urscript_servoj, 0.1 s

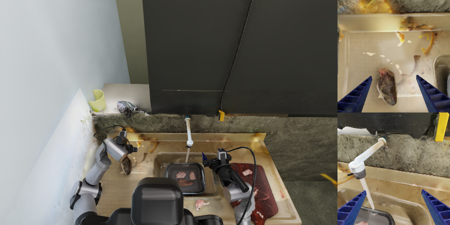R joints 3 -37 -31 -136 -59 56 -95, 444 -327 228, 94 24 -24, 25 -97 1, 103. L joints -52 39 -11 -110 38 109 52, 497 199 159, 55 -2 -84, -1 -100 3, 87. Camera -91 -46 1123, 69 -2 -72, -1 -100 2
servoj([0.0605, -0.6448, -0.5351, -2.3748, -1.0349, 0.9736, -1.6616]) # right
rq_move(0) # right
servoj([-0.9096, 0.6733, -0.1936, -1.9196, 0.6596, 1.8978, 0.9022]) # left
rq_move(39) # left

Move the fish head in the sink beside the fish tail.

servoj([-1.0170, 0.7695, -0.3810, -1.6839, 0.8888, 1.9066, 0.7520]) # left
rq_move(43) # left
